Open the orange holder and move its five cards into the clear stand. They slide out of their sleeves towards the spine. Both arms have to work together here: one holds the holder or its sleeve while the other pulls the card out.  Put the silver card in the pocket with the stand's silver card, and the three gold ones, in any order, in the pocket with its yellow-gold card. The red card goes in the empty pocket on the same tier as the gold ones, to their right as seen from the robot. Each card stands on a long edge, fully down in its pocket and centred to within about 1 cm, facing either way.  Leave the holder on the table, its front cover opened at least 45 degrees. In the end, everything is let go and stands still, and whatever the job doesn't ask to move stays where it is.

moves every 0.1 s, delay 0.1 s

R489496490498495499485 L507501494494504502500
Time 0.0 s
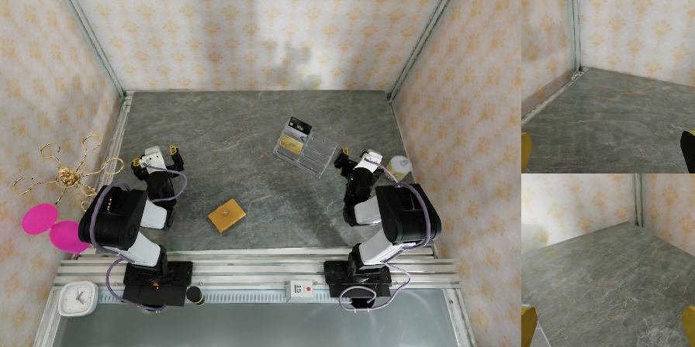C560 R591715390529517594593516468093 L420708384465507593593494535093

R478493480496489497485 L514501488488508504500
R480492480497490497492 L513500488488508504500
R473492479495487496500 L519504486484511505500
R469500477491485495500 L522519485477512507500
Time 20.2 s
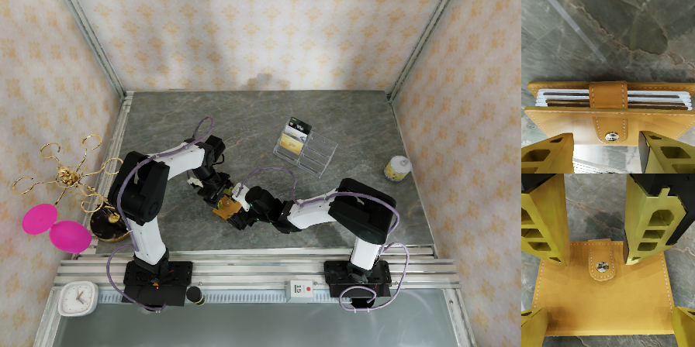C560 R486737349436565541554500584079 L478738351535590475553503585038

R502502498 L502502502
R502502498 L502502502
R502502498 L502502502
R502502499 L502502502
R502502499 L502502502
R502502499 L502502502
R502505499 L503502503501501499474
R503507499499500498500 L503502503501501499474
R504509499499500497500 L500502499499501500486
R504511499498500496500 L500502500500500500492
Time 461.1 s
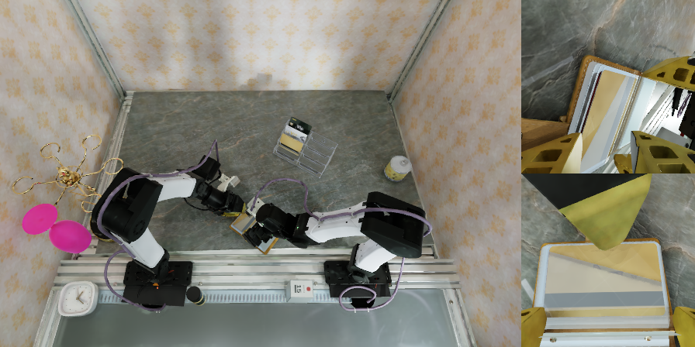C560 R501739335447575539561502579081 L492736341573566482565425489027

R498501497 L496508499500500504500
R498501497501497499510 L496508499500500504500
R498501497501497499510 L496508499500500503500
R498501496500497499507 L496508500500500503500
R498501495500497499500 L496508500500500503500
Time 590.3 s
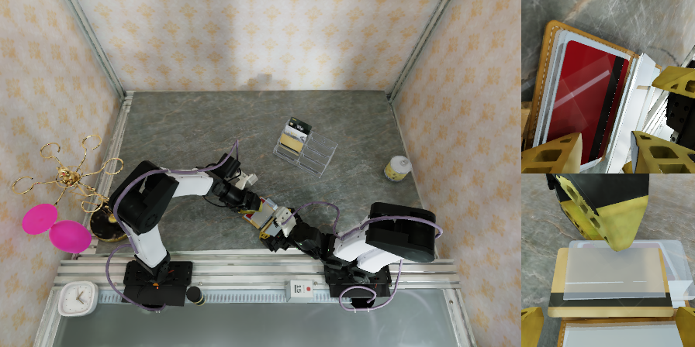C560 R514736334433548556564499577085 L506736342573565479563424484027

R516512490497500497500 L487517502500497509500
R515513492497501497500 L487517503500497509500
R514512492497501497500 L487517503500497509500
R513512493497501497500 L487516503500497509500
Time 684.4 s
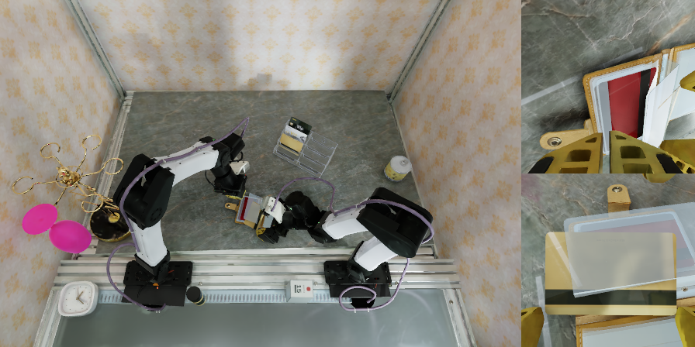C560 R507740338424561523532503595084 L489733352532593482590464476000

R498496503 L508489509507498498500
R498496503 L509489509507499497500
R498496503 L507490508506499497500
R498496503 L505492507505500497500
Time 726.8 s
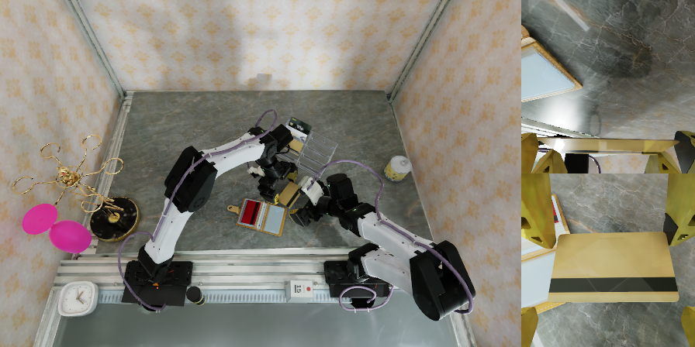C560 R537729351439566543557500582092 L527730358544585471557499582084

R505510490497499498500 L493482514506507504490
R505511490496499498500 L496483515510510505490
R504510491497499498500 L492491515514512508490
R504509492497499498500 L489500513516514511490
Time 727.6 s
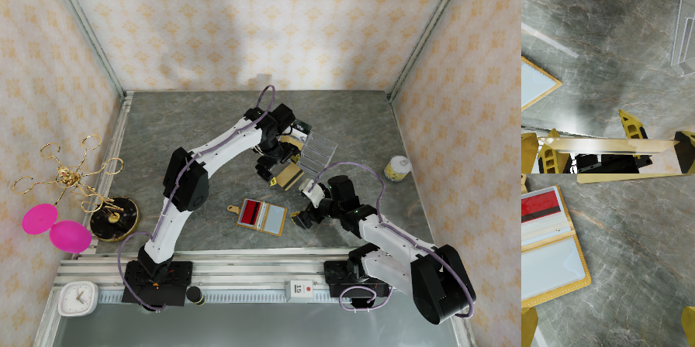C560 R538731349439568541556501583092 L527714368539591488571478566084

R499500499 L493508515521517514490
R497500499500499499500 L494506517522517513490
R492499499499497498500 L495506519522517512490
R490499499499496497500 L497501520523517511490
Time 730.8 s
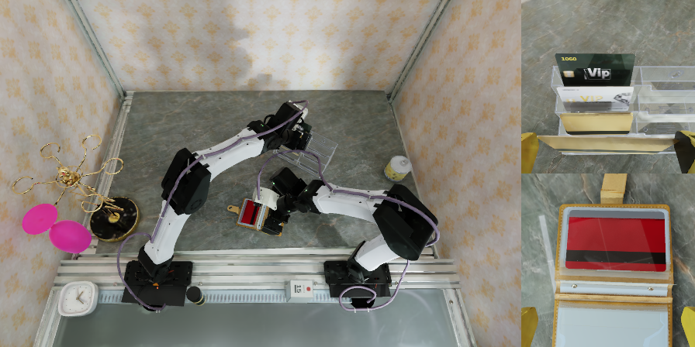C560 R511735341450587508520503598092 L534708404540569561585498447084

R489497509503503501500 L505509520505498499490
R489496509503503501500 L504510519504497500490
R491496509502503501500 L504510519504497500490
R493495508502502502500 L502509517504497500490
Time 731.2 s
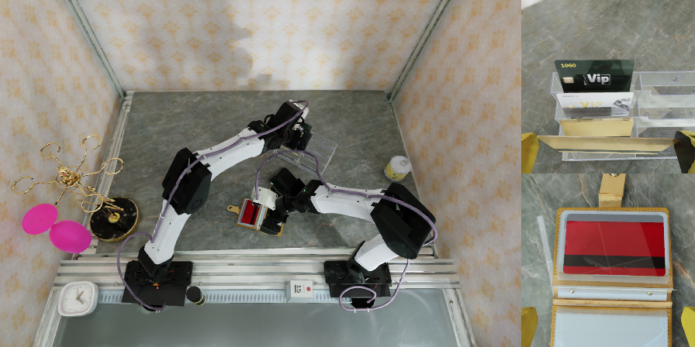C560 R509735342451586509522502598092 L536708406540567562584499446084

R496497505 L500506512503497500490
L500499507503498500490
L500496503
L501496501
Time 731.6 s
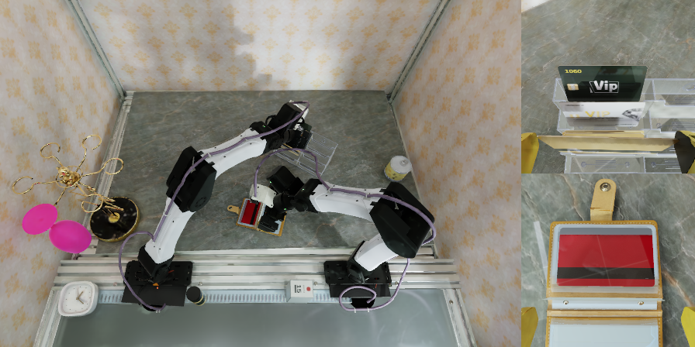C560 R508734343449586511523501597092 L535710409539566564585501448084

hold
hold
hold
L500502498
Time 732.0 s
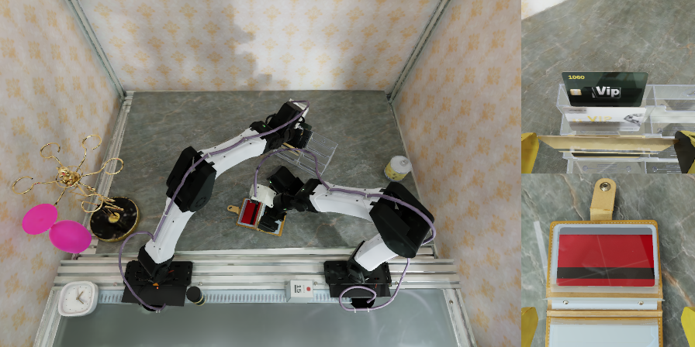C560 R508734343450586511523501597092 L535709410539565565586501448084

L500502498
L500502498
L500502498
L500501498
L500502498
L500502498
L500506499
L499511500
L499511499
L499515500
L498518500
L498519500
L498520501
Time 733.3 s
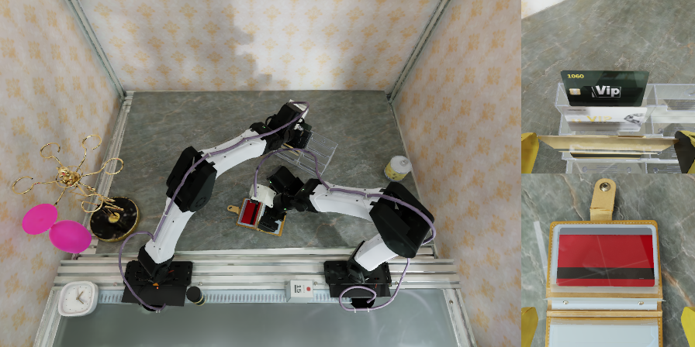C560 R508734343450586511523501597092 L535711410539565565586501448084

L498520501
L497521502
L497519502
L497516501
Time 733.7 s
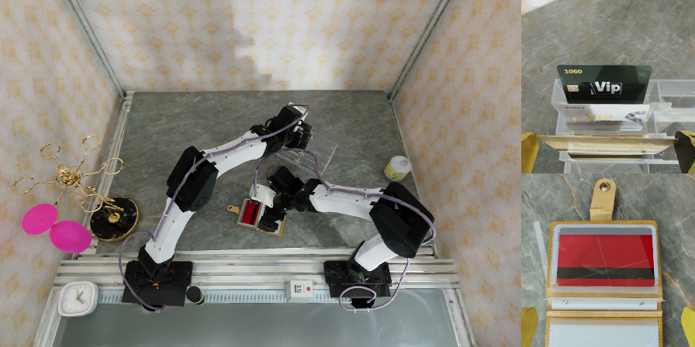C560 R508734343450586511523501597092 L536713410539565566586501448084

L497513501
L496512501
L496512501
L496512501
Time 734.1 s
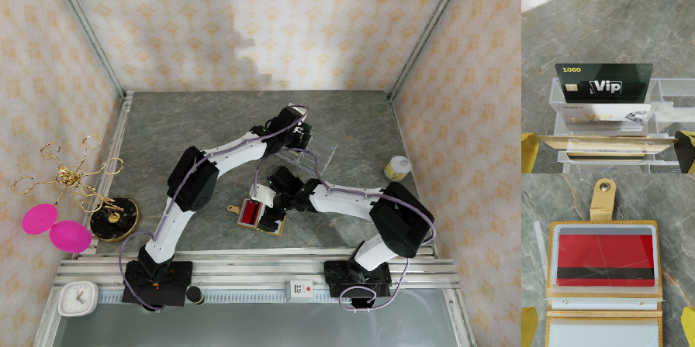C560 R508734343450586511523501597092 L536714410539565566585501448084

L497510501
L498507501
L500504500
L501501499
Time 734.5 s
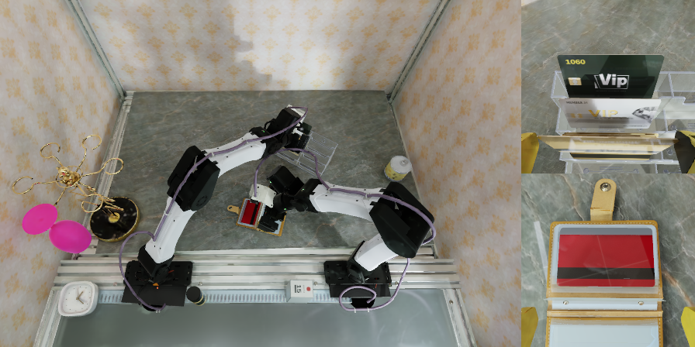C560 R508734343449586511523501597092 L534717411538566565586502449084

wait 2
L501502499
L501505499499501500490
L502507498
L501509498
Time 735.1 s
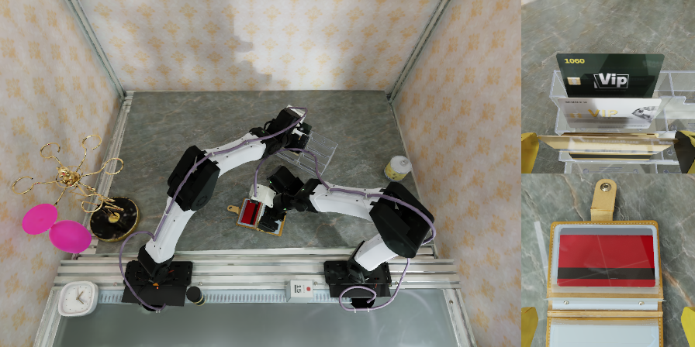C560 R508734343449586511523501597092 L535717411538566565586501448084

L501510498
L501509498
L501508499
L501508499
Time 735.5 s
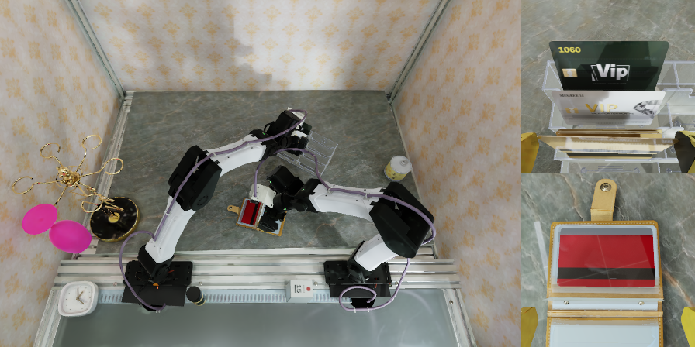C560 R508734343449586511523501597092 L534720410538566564585501448084

L501508498
L501509498
L501506499
L502502499
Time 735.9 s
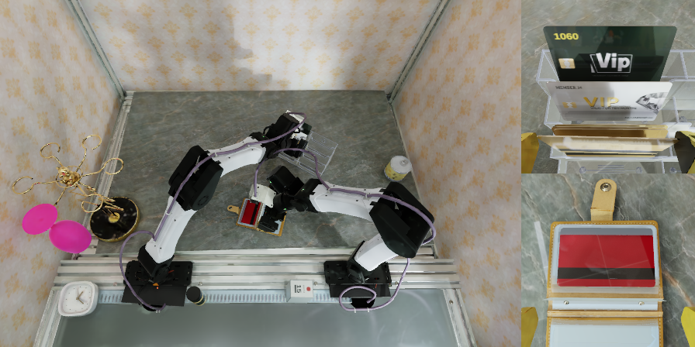C560 R508734343449586511523501597092 L534723410538566564585501448084

hold
L502499499
hold
hold
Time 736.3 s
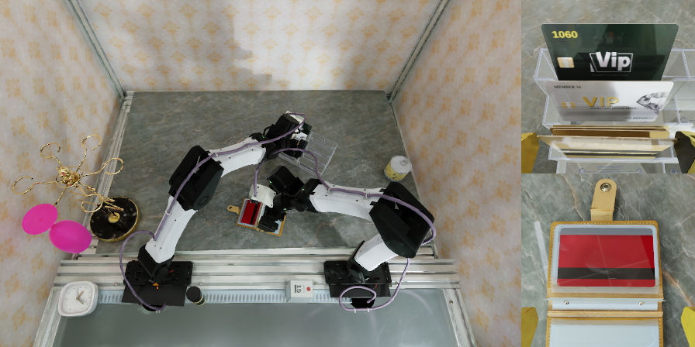C560 R508734343449586511523501597092 L534724410538566564585501448084

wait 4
L500500499500500500514
L500500499500500500509
L500499500500500500507
hold
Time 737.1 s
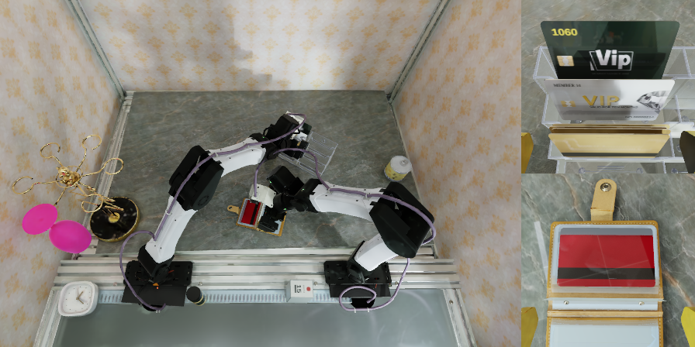C560 R508734343449586511523501597092 L534724410538566564585501448092

hold
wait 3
L498494497
L497489494
L492478488
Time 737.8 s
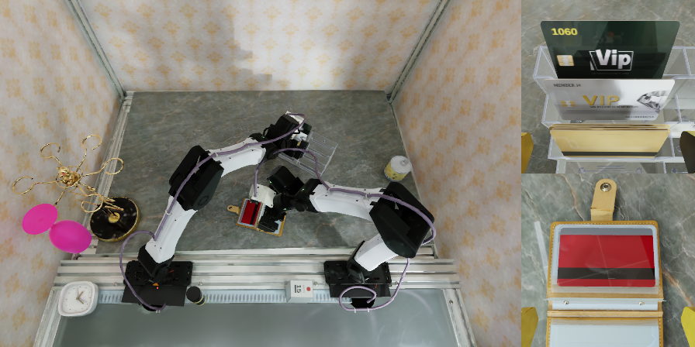C560 R508734343449586511523501597092 L534724410538566564585501448092

L488467482
L489463484
L494458489502500497500
L499464493503500497500
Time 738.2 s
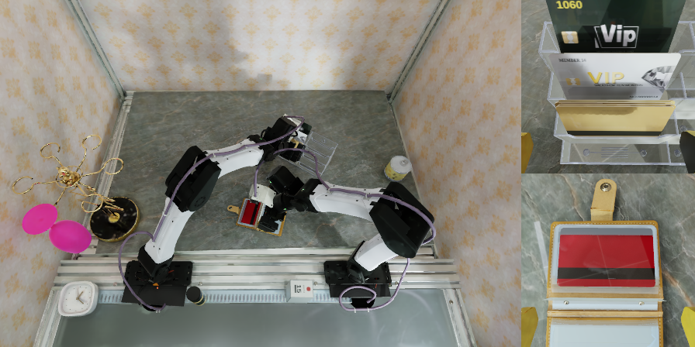C560 R508734343449586511523501597092 L531724407537568563585502448092

L499475493
L498480493
L498480494
L498480495
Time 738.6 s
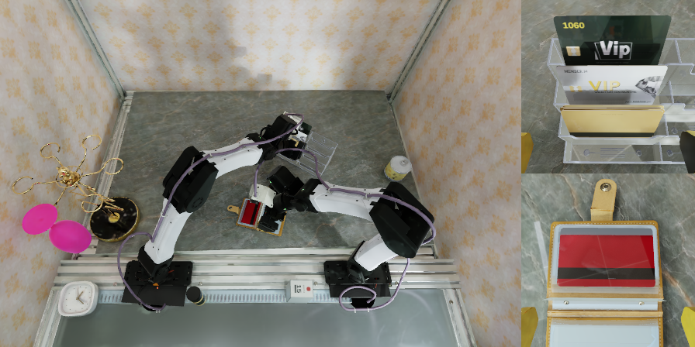C560 R508734343449586511523501597092 L531721406538567564585501448092

L498484497
L498492498
hold
L498506500
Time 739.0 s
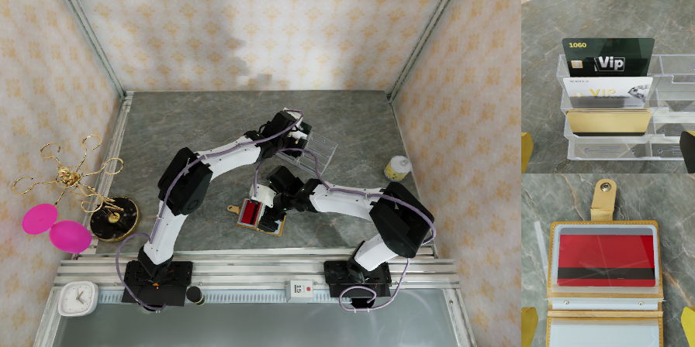C560 R508734343449586511523501597092 L531715405539565565585501447092

L499506500
L500504501
L500503501
L500503501
L500503501
L500503501
L500503501
L500503501
L495501496498499499460
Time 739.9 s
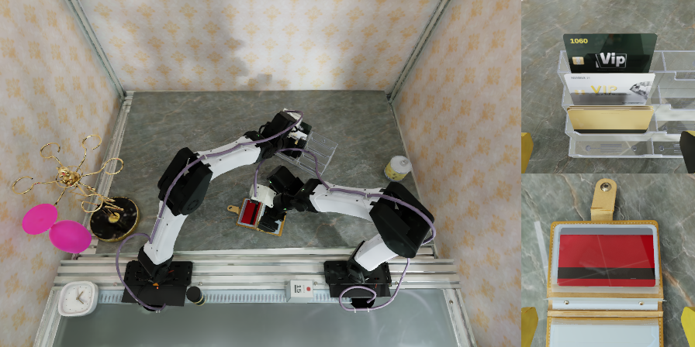C560 R508734343449586511523501597092 L531715405539566565585501448092

L489498492496499497460
L482496486494499496460
L479486484494500492475
L477478480492500488484
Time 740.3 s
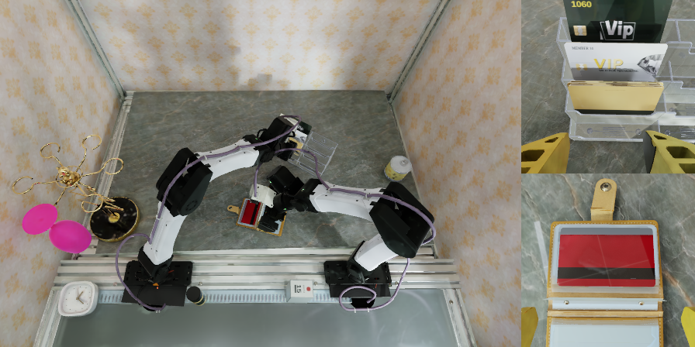C560 R508734343449586511523501597092 L527720401536570561586500449037

L472477481491500486500
L468482481488499484500
L466488479486499483500
L475490482488500484500
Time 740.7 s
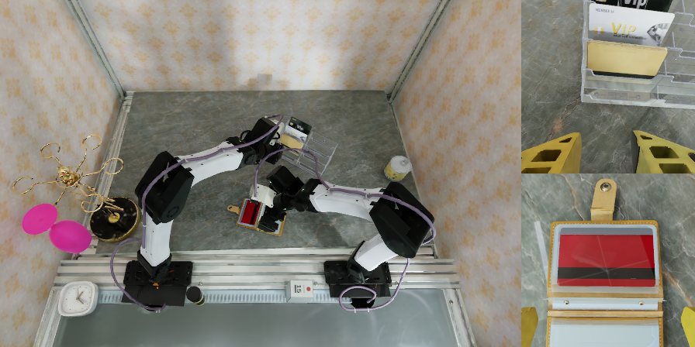C560 R508734343449586511523501597092 L517718394541573555587487452028

L477490481487501483500
L478489479486501482500
L481489482488501483500
L480488480488501482500
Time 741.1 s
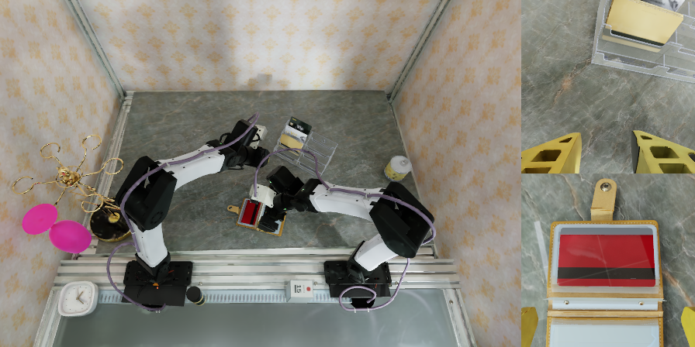C560 R508734343449586511523501597092 L506720387547576545586470459028

L479490476486501481500
L483491479488502484500
L484490477488501483500
L484491472486502482500
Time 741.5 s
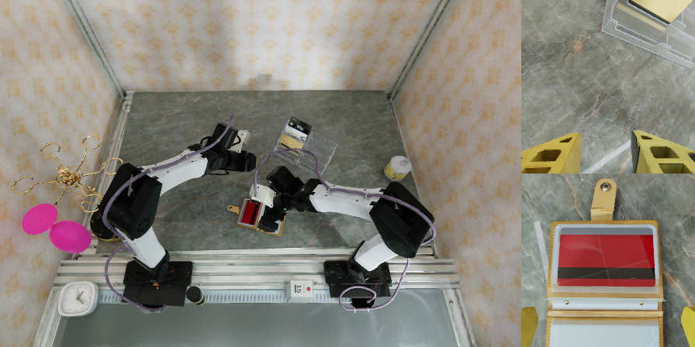C560 R508734343449586511523501597092 L498720380555575536583455467028

L487493474488502484500
L489492473487501483500
R500501500 L491494467486502482500
R498502500500501498500 L489497459483501481500
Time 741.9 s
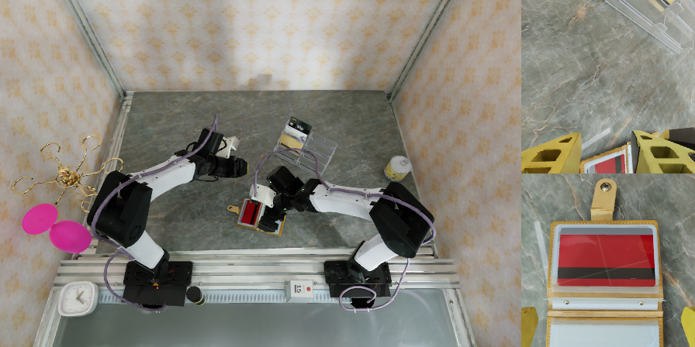C560 R508734343449586511523501597092 L492722372563573528578442476028

R497504500499501497500 L489496458483501480500
R497503500500501497500 L496491469488501482500
R496505499500501496500 L498492469489501482500
R495506499500502495500 L497493467488501481500
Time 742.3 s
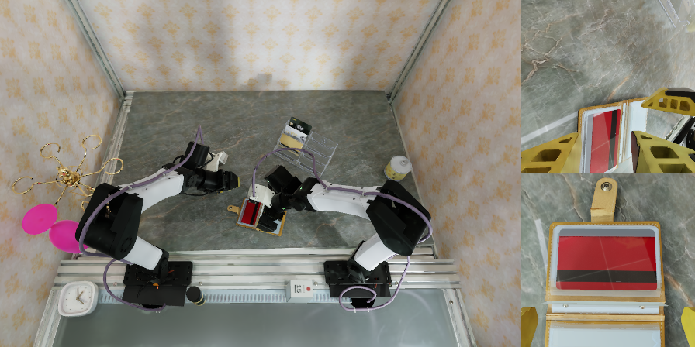C560 R507735343451586510522502597092 L487725360571568517570429490028

R496506500500502495500 L498493473491501484500
R498506501500503495500 L499494474491501484500
R499506501500503496500 L501494474493502484500
R500506501500503497500 L501497474494502486500
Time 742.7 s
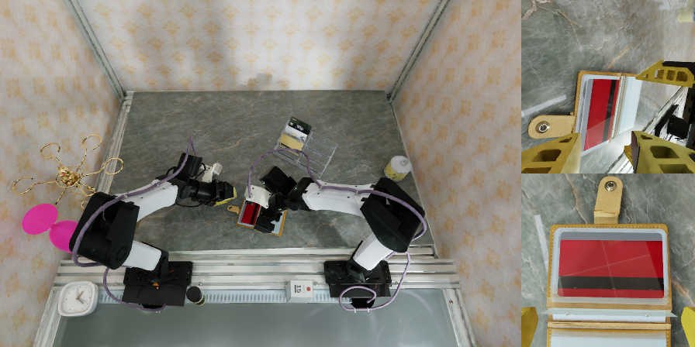C560 R505736343453588509522502597092 L485728350578562511562422501028

R500506501500502497500 L504498477495502488500
R500505501 L510496485498502489500
R500505501 L514496488500502490500
R500504501 L515495491501502491500
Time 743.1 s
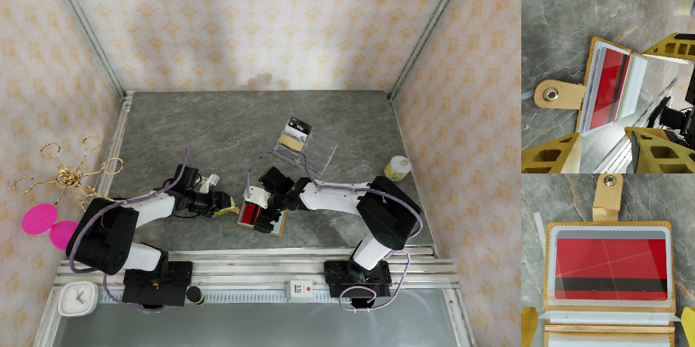C560 R505738343455589508523503597092 L485731343581558508558419508028

R500503501 L515494494501503492500
R500503501 L514494498502502493500
R500503501 L513496499501502494500
R500503501 L512500497500502495500
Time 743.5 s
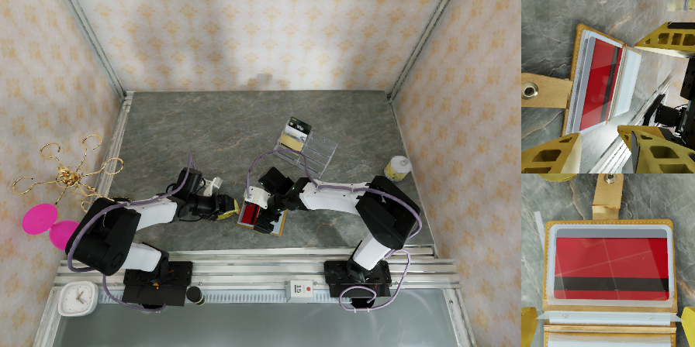C560 R505738343455589508523503597092 L489731341584554508554416506028

R500503501 L510502497499501497500
R500503501 L510503497
R500502501 L507501499
R499501501 L504501500
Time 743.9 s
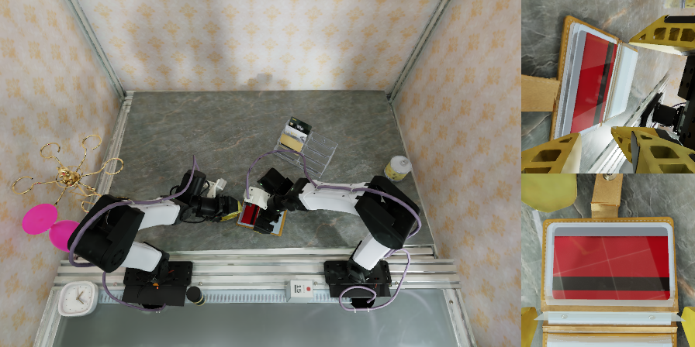C560 R505739343456590509524502597092 L491732340584553508553415507028

R499501501
hold
L501501498
L501501498
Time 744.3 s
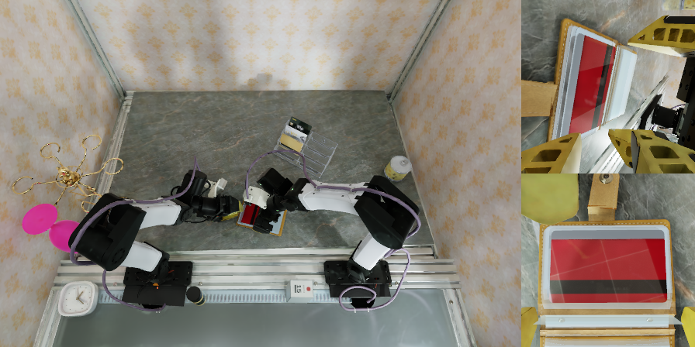C560 R505739343456589510524501597092 L491732341584553508552415507028

R501501499 L501499498
R501501499 L501498498
R502502499 L501498498
R502502499 L501498498
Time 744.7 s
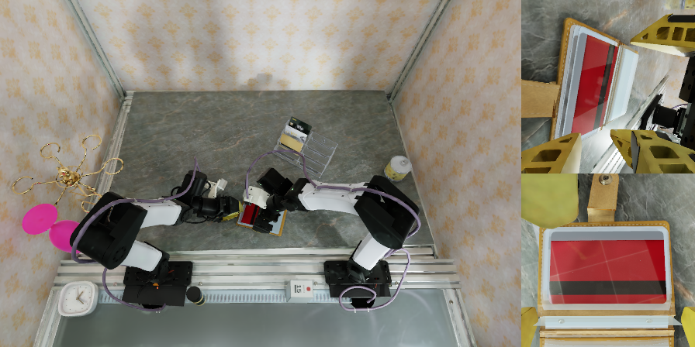C560 R505739343456589510524501597092 L492732341585553508552415507028

R502502499
R502501499
hold
hold
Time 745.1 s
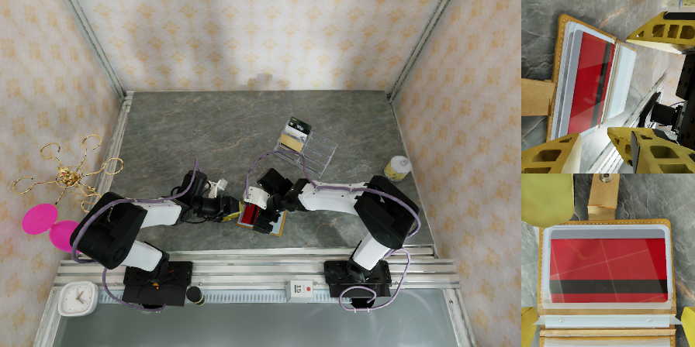C560 R505739343456589510524501597092 L492732340585552507551415507028

hold
L501503501
L502505501
L503506501
R500500500 L503506501
L503506501
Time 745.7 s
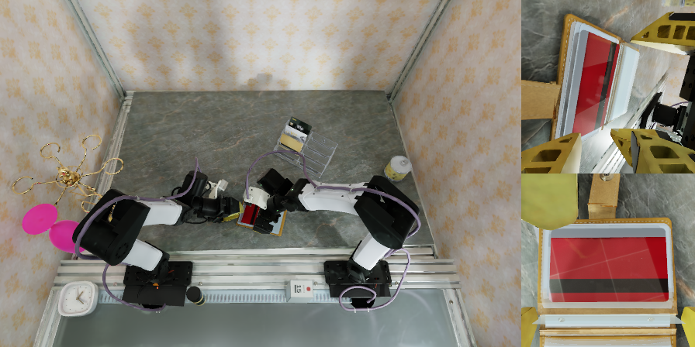C560 R505739343456589510524501597092 L492733340585552507552415507028

R500501500 L503506501
R500502499 L502506501
R499503499500500499500 L502506501
R499503499 L501506502
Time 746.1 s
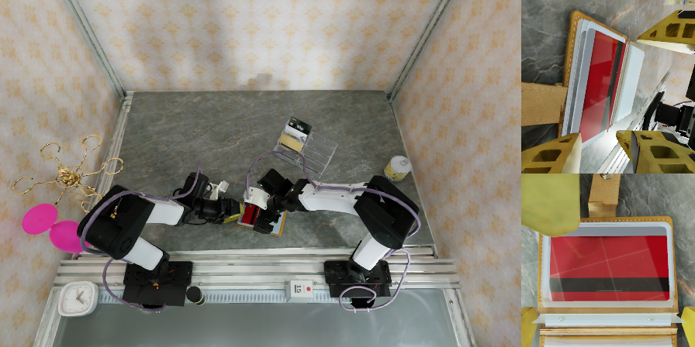C560 R506740343457590510524501597092 L492735340585552506551414507028

R498503500500500498500 L501507501
R497504500 L499508500499499502500
R497504499500500497500 L498509499498498503500
R497503500 L496511498497497504500
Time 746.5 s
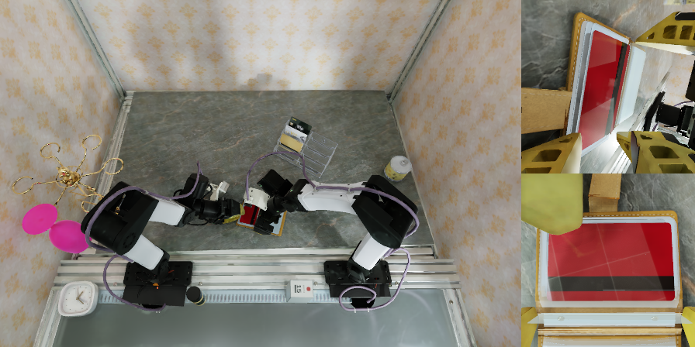C560 R506741342458590509524501597092 L493736340586551507551414506028

R496502500 L496511498497497504500
R496502500 L496511498497498504500
R496502500 L496511498497498505500
R496502500 L496511498497498505500
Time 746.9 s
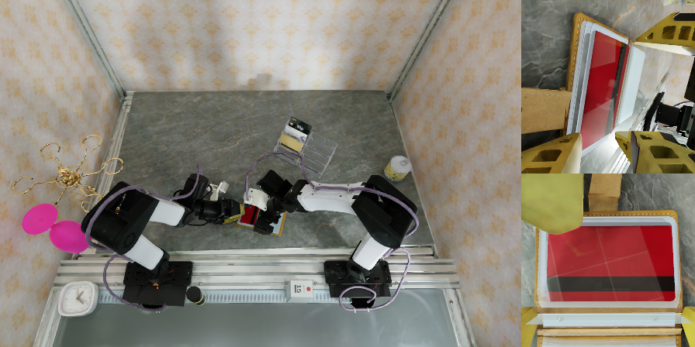C560 R506741342458590510524501597092 L493736340586550507550414506027

R496502500 L496511498497498505500
R496501500 L496511498497498505500
R496501500 L496510498497498505500
R496501500 L496510498497498504500
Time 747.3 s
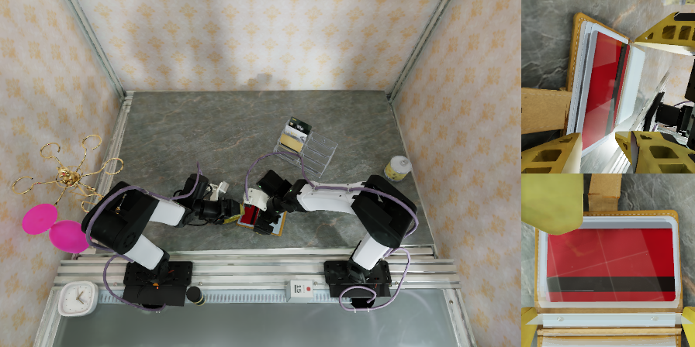C560 R506741342459591510524501597092 L493736340586551507550414506027

R497501500 L496509497497498504500
R497501500 L496509497497498504500
R497501500 L496509497497498504500
R497501500 L496509498497498504500
R496501500 L496509498497498504500
R496501500 L496509497497498504500
R497501500 L496509497497498504500
R497501500 L496509498497498504500
R496501500 L496509498497498504500
R496501500 L496509498497498504500
R495501500 L496509497497498504500
R495500501 L496509497497498504500
R494500501 L496509498497498504500
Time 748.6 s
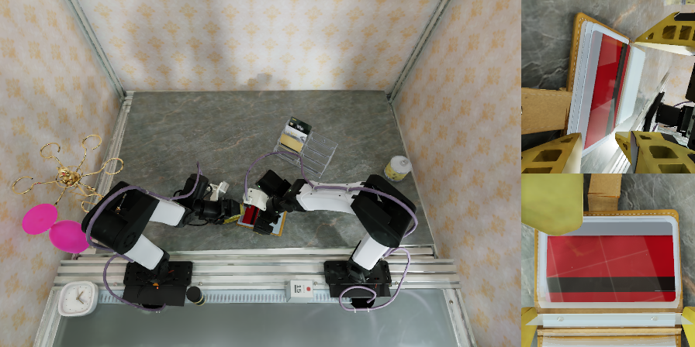C560 R506741342460591510524501597092 L493736340586551507550414506027

R494500501 L496509498497498504500
R493500502 L496509498497498504500
R493500502 L496509497497498504500
R493500502 L496509497497498504500
